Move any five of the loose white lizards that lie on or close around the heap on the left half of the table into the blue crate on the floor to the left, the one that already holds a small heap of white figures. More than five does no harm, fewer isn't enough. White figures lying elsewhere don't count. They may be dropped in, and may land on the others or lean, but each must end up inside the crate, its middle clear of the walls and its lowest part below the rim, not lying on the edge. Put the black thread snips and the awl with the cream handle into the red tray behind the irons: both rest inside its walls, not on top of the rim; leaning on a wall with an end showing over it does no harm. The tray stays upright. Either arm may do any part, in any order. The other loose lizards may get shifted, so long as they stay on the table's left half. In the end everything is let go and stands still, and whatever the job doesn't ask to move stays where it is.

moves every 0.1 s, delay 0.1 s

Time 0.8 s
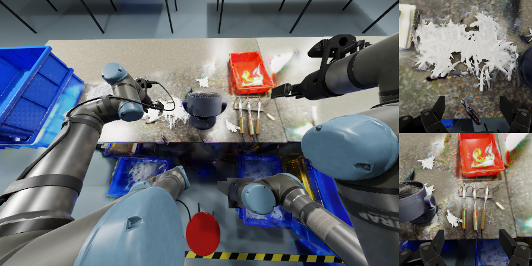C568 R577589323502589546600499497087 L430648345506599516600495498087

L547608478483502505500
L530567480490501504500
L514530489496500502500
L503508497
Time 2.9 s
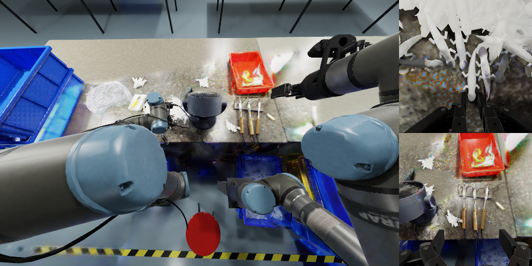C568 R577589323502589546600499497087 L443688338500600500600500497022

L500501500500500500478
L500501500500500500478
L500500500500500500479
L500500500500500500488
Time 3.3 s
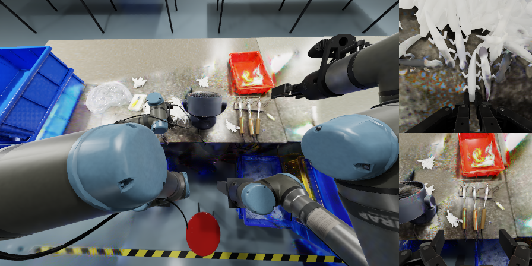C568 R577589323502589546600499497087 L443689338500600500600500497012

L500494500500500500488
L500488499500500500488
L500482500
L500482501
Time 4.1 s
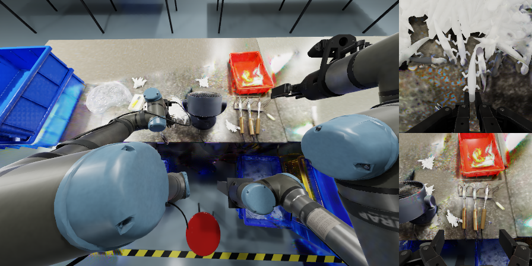C568 R577589323502589546600499497087 L443680337500600500600500497012

L500495501
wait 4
L497499501
L487499501500497500490
L472498501500494500490
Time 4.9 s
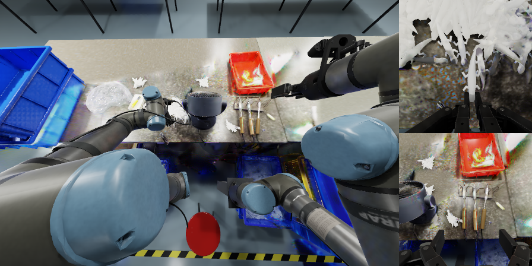C568 R577589323502589546600499497087 L443678337500600500600500497012

L456497499500490500490
L443496496500487500490
L432495491500484500490
L423495484499482500490
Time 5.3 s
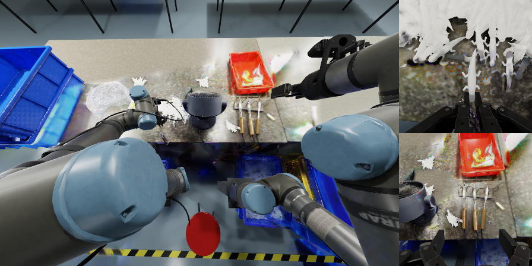C568 R577589323502589546600499497087 L427677337500600500599500510012

L416494476499480500490
L411494468500478500490
L409493459500477500490
L411493448500476500490
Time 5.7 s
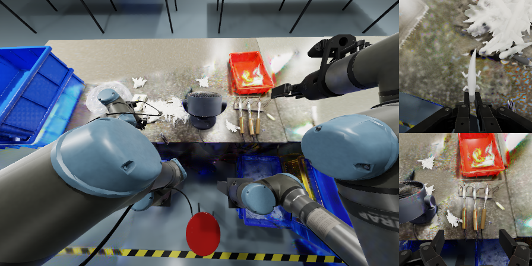C568 R577589323502589546600499497087 L396675329500600500593500536012

L415493438500475500490
L419492430500474500490
L428494423500475500490
L437494418500475500490
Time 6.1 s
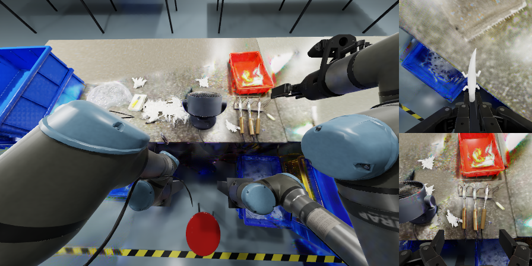C568 R577589323502589546600499497087 L365672307500600500578500563012

L446493416500476500490
L456494415500477499490
L466494418500479500490
L474495423500480500490
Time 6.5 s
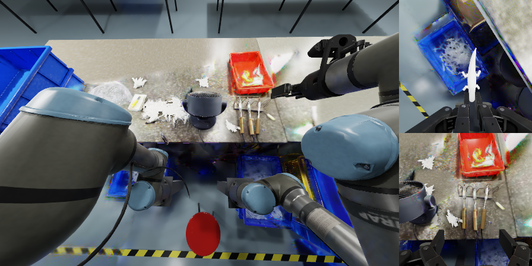C568 R577589323502589546600499497087 L345669277500600500556500583012

L483496431500482500490
L490497440500485499490
L494496450500488500490
L497498463500491500490
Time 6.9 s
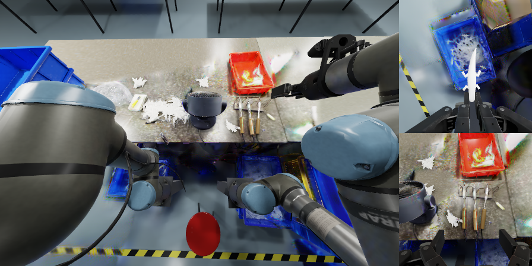C568 R577589323502589546600499497087 L338668252500600500536500593012

L499499477500494500490
L500501491
L501501498
hold
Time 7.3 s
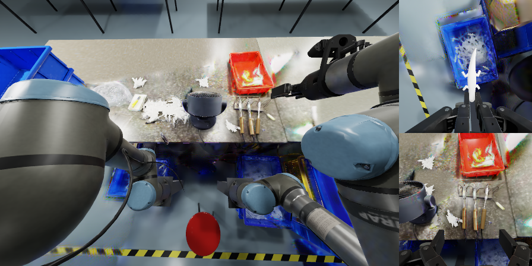C568 R577589323502589546600499497087 L338667245500600500530500595012

hold
hold
L501499500500500500514
L501497500500500500508
L500497500500501500508
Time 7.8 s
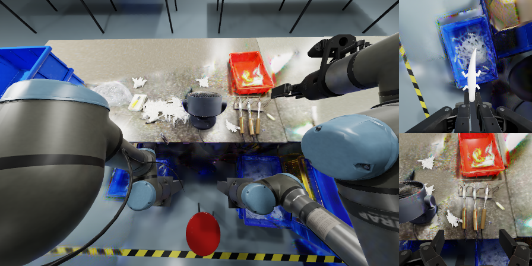C568 R577589323502589546600499497087 L338667245500600500530500596016

L500498499
hold
hold
hold
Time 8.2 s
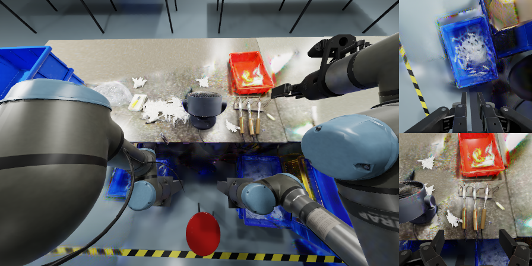C568 R577589323502589546600499497087 L338666245500600500531500595020

L500500503
L499501511500502500500
L499502525500505500500
L500503539500509500500
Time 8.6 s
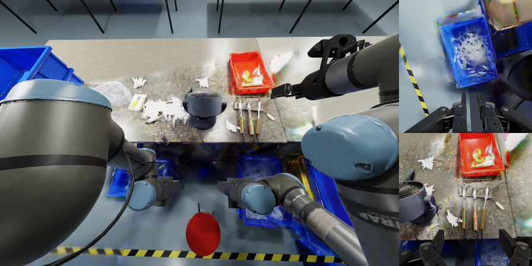C568 R577589323502589546600499497087 L338666247500600500532500595020

L502503552500512500500
L506504563500515500500
L511505573500517500500
L520506581500519500500
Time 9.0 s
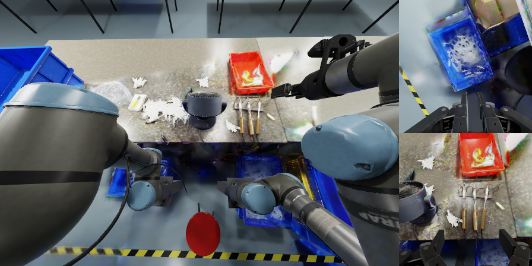C568 R577589323502589546600499497087 L340668266501600500546500589020

L528507587500520501500
L539508591500522501500
L549509591500523500500
L560509590500524500500
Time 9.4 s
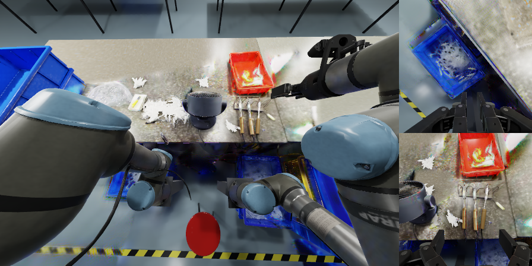C568 R577589323502589546600499497087 L351670297500600500568500574020

L570510586500523500500
L580510580500523500500
L587510572500523500500
L591510563500523500500
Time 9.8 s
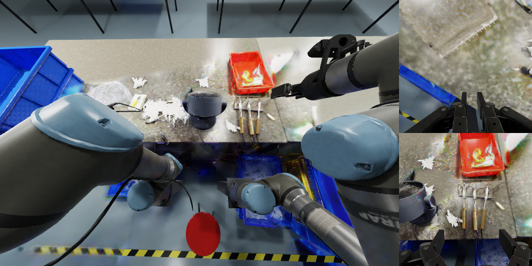C568 R577589323502589546600499497087 L378674328500600500586500551020

L593510553500522500500
L592510541500520500500
L588510531501518500500
L581509523501516500500
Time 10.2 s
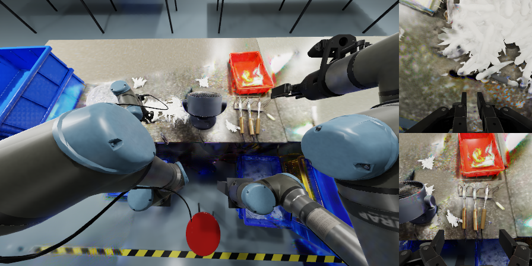C568 R577589323502589546600499497087 L412678345500600500597500526020

L571507516500514500500
L559506510500512500500
L544505505500508500500
L527503503500505500500
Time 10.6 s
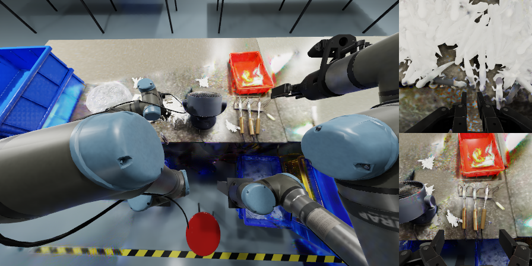C568 R577589323502589546600499497087 L436680350500600500600500509020

L512501501
L503500501
hold
hold
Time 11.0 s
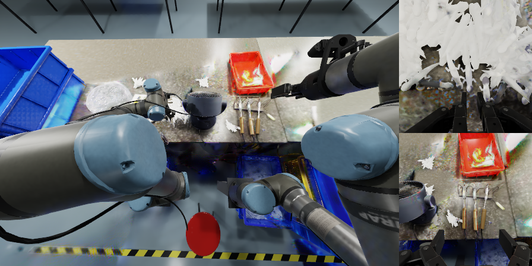C568 R577589323502589546600499497087 L441681351500600500600500506020

hold
L500506500
L500512500
L500515500
L500515499
L500514499
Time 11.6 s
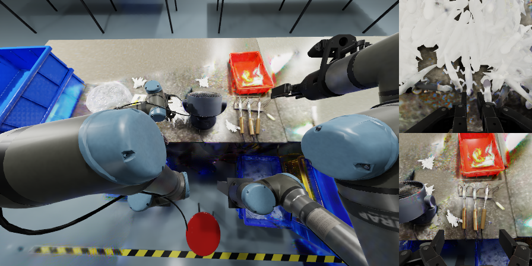C568 R577589323502589546600499497087 L441684351500600500600500506020

L501512499
L500509499
L500506499
L500504499
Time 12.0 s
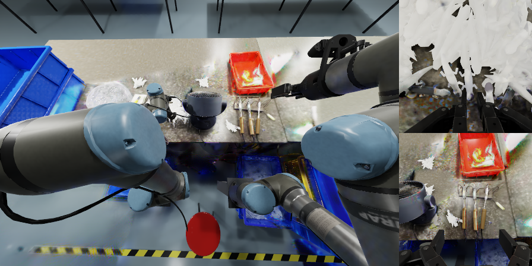C568 R577589323502589546600499497087 L441688351500600500600500506020

L500501499500500500480
L500501499500500500480
L500500499500500500481
L500500499500500500489
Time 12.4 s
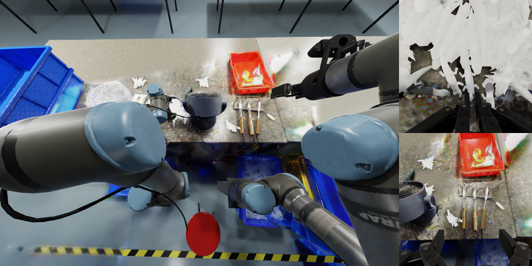C568 R577589323502589546600499497087 L441689351500600500600500506011

L500497495500500500489
L500495490500500500489
L500494488
L501495489
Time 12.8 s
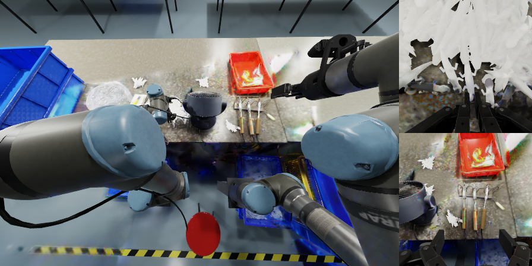C568 R577589323502589546600499497087 L441688349500600500600500506011

L500496493
L500492495
L500488497
L500484497
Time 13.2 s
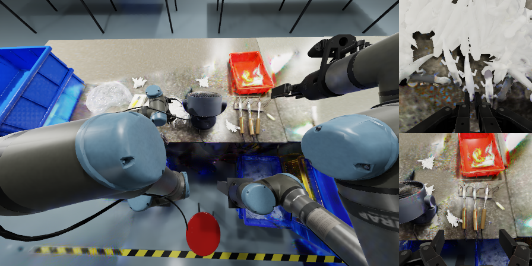C568 R577589323502589546600499497087 L442686346500600500600500506011

L500483497
L499482497
L499484498
L499491500
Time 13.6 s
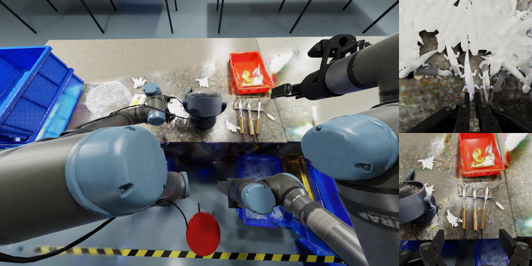C568 R577589323502589546600499497087 L442680344500600500600500506011

L500496501
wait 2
L495499501
L483497499500497500490
L464495496500493500490
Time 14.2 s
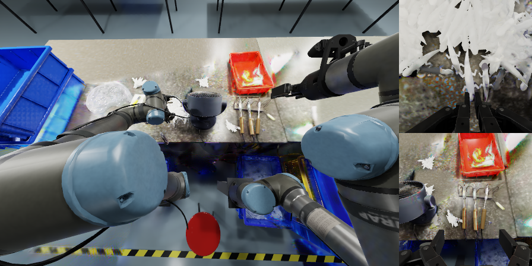C568 R577589323502589546600499497087 L441678344500600500600500506011

L445493490500489500490
L430492483500486500490
L419491474500484500490
L412490465500482500490
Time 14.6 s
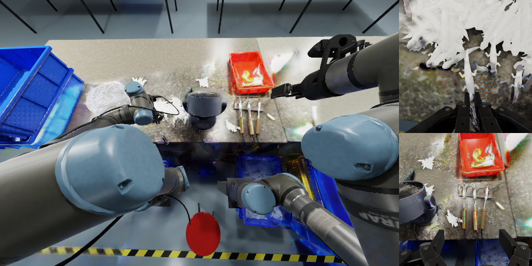C568 R577589323502589546600499497087 L420676341500600500598500520011

L409490454500480500490
L411490444500479500490
L416491434500478500490
L423491427500478500490
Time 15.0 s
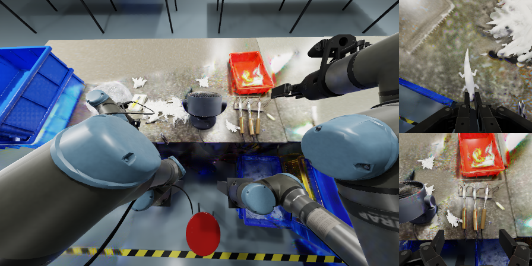C568 R577589323502589546600499497087 L388672324500600500590500544011

L433491423500478500490
L444492422500479500490
L455493424500481500490
L465495428500483500490
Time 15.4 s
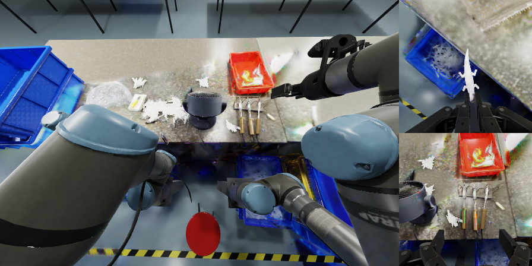C568 R577589323502589546600499497087 L363669297500600500575500566011

L475496436500485500490
L484497447500487500490
L490498460500490500490
L495499476500494500490
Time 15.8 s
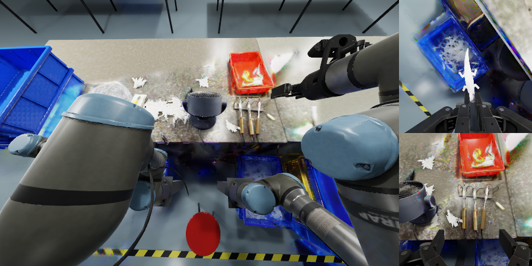C568 R577589323502589546600499497087 L354667275500600500561500579011

L498500489
L500500497
hold
hold
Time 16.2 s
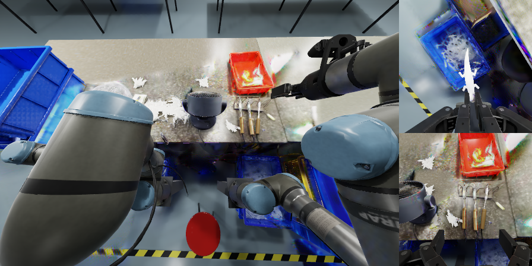C568 R577589323502589546600499497087 L353667270500600500558500581011

hold
L500498500500500500514
L500496500500500500509
L500496500500500500509
L499497500
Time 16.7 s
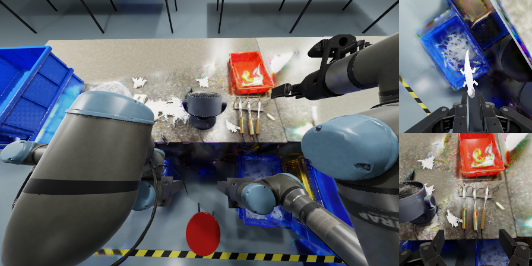C568 R577589323502589546600499497087 L353667270500600500558500581020

hold
hold
hold
L499500504500502500500
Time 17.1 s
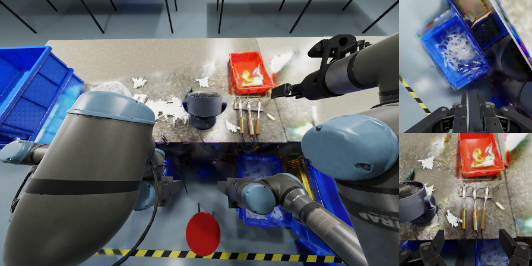C568 R577589323502589546600499497087 L353666270500600500558500581020

L500501515500509500500
L503502532500518500500
L506503549500528500500
L512505564500535500500
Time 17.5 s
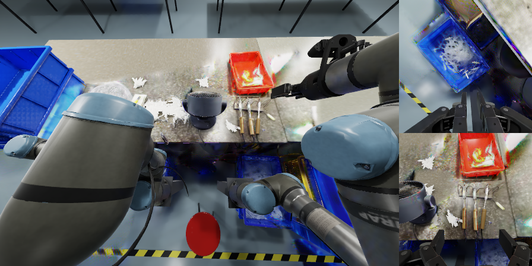C568 R577589323502589546600499497087 L354667277500600500569500572020

L520507575500542500500
L531509584500546500500
L541511588500549500500
L553513590500551500500
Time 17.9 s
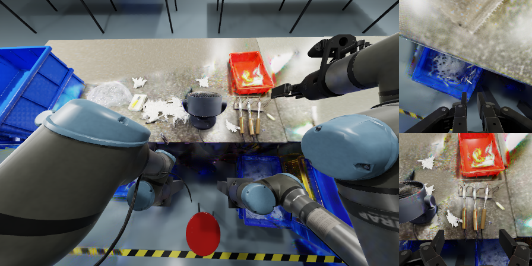C568 R577589323502589546600499497087 L362669304500600500596500527020

L562514586500551500500
L570515580500549500500
L573515569500545500500
L573515558500540500500
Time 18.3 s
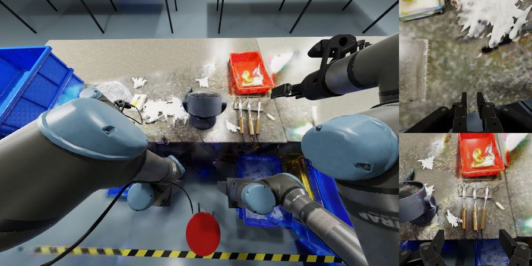C568 R577589323502589546600499497087 L385674335500600500594500465020

L565513545500534500500
L552511532500526500500
L533507518500516500500
L516504508500507500500
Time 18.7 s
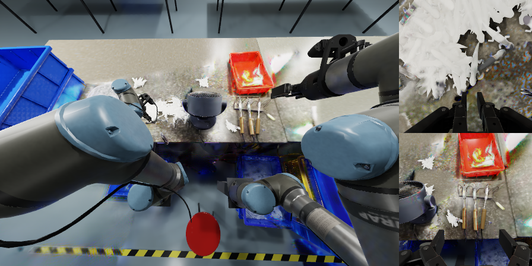C568 R577589323502589546600499497087 L407678350500600500573500431020

L504501503
hold
hold
hold
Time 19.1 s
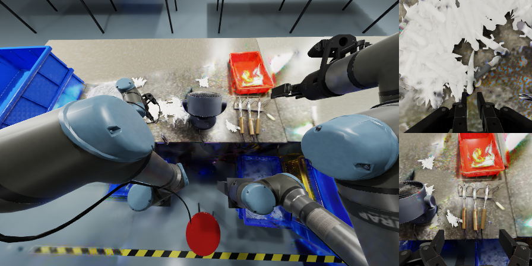C568 R577589323502589546600499497087 L410679351500600500570500429020

hold
L501506500
L500512500
L500515499
L500515499
L500514499
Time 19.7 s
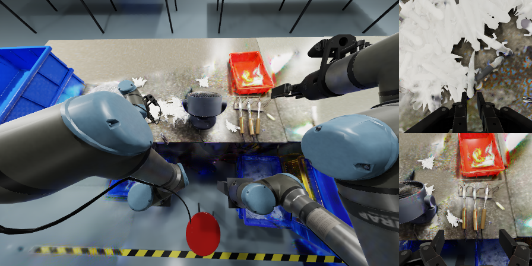C568 R577589323502589546600499497087 L410682351500600500570500428020

L500512499
L500510499
L500506499
L500504499
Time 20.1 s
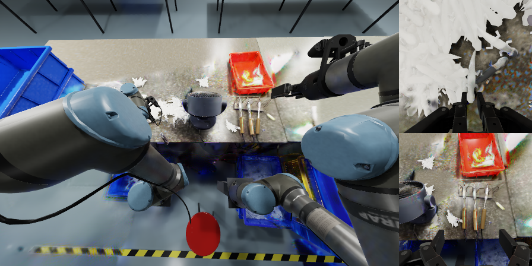C568 R577589323502589546600499497087 L410686351500600500570500428020

L500501499500500500480
L500501499500500500480
L500500499500500500481
L500500499500500500490
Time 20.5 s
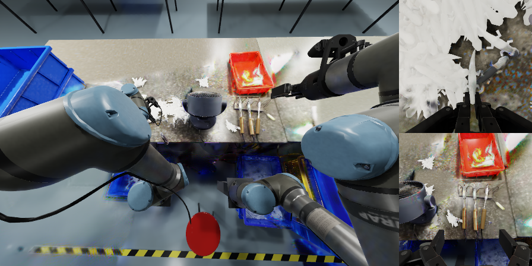C568 R577589323502589546600499497087 L410687351500600500570500428010

L496496496500500500490
L493493493500500500490
L492492492
L495490495
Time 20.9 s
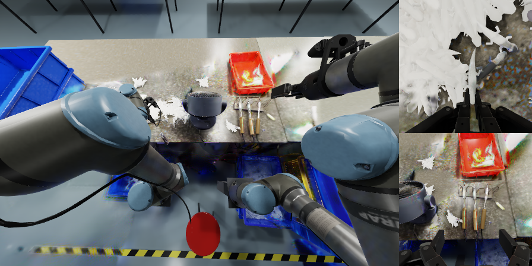C568 R577589323502589546600499497087 L408685350500600500570500428010

L497487497
L498483498
L497482499
L497482499
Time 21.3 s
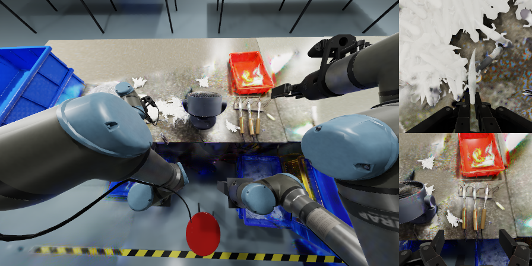C568 R577589323502589546600499497087 L407681348500600500570500428010

L497485500
L498491500
L499496501
hold
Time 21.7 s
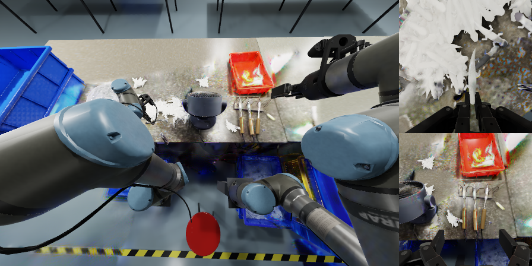C568 R577589323502589546600499497087 L407677348500600500570500428010

hold
L495498499500498500490
L480497495500494500490
L458496487500488500490
L436494477500482500490
L421492465500477500490
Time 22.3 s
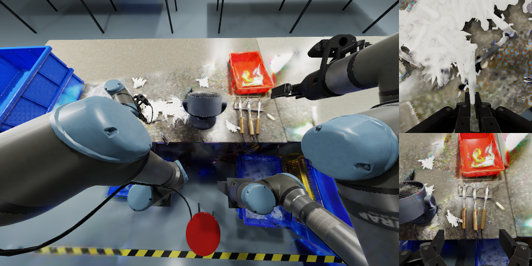C568 R577589323502589546600499497087 L397676345500600500576500435010

L411491452500472500490
L406491439500469500490
L406490426500467500490
L411489416500467500490
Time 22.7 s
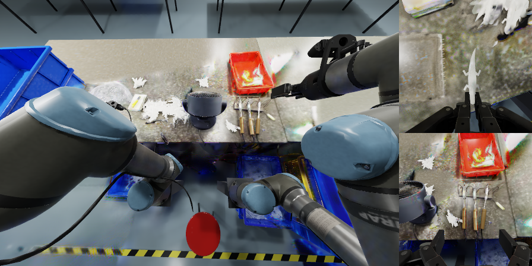C568 R577589323502589546600499497087 L365673327500600500594499465010

L421489408500467501490
L433490405500468501490
L446491406500470500490
L459493414500473500490
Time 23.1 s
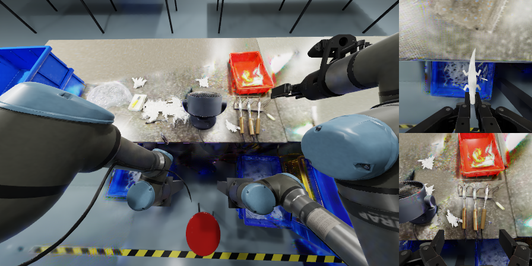C568 R577589323502589546600499497087 L337669294500600500600500506010

L470494426500477500490
L480495443500483500490
L490497464500490500490
L496498484500496500490
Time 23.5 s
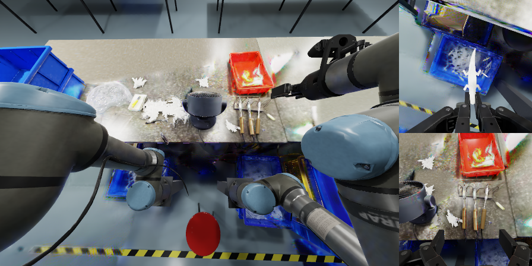C568 R577589323502589546600499497087 L326668269500600500595500532010

L499499497
hold
hold
hold
L500498500500500500514
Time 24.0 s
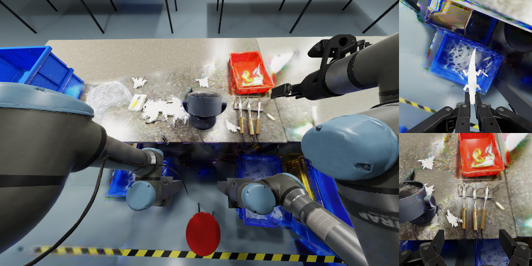C568 R577589323502589546600499497087 L325667267500600500594500534010

L500496500500500500510
L500496500500500500510
L499497500
hold
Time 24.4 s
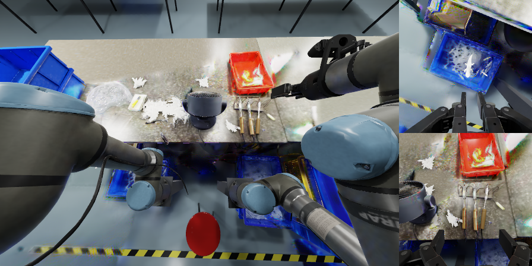C568 R577589323502589546600499497087 L325666267501600500594500534021

hold
hold
hold
hold
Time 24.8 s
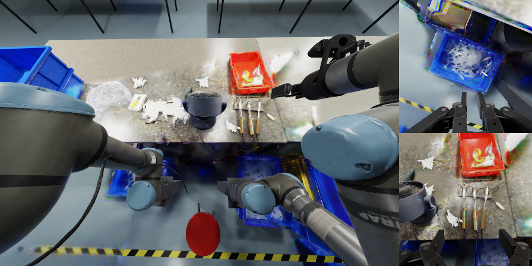C568 R577589323502589546600499497087 L325666267500600500594500534020

L501501506501502500500
L506503522502510499500
L514506546504521497500
L526510570506532495500
